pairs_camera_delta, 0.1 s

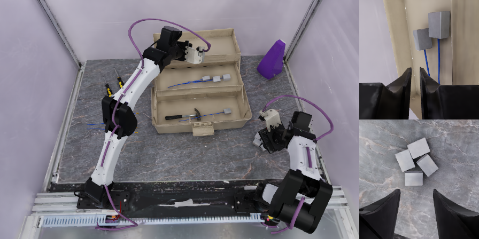R 372 93 944, -18 -3 98, 85 -50 14, 49. L 2 -317 993, 48 -38 79, -6 89 46, 10. Camera 943, -2 -50 -86

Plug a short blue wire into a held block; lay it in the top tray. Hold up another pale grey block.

R: grip=-1 | L: position x=-7 y=-2 z=-30 rotation rx=+1.0 ry=+1.5 rz=-0.3 grip=+7
